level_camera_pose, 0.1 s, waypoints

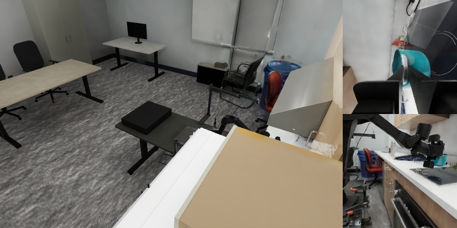R 864 1149 1229, 90 23 -36, -25 97 -2, 6. Camera 1473, 0 55 84, 100 0 0
R716787557590523464475597498006

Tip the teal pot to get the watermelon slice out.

R717787559590523464475597498000
